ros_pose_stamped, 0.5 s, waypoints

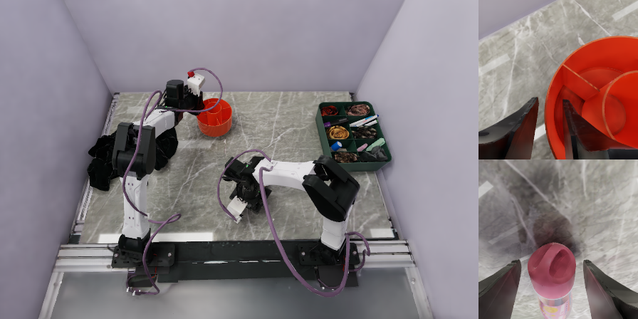R 216 -67 25, 0 0 -100, 54 84 0, 63. L 592 148 98, 76 -47 -45, -53 -85 0, 26. Camera -175 11 956, 50 -2 -86, -1 -100 2
right_pose: {position: {x: 0.2157, y: -0.0665, z: 0.0250}, orientation: {x: -0.280, y: -0.960, z: -0.001, w: 0.002}}
right_gripper: {position: 0.0631}
left_pose: {position: {x: 0.5924, y: 0.1475, z: 0.0981}, orientation: {x: 0.819, y: -0.234, z: 0.504, w: 0.145}}
left_gripper: {position: 0.0258}

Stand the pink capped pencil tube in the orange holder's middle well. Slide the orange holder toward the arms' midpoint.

right_pose: {position: {x: 0.2185, y: -0.0682, z: 0.0230}, orientation: {x: -0.286, y: -0.958, z: 0.000, w: -0.003}}
right_gripper: {position: 0.0638}
left_pose: {position: {x: 0.5916, y: 0.1477, z: 0.0988}, orientation: {x: 0.819, y: -0.233, z: 0.504, w: 0.146}}
left_gripper: {position: 0.0264}
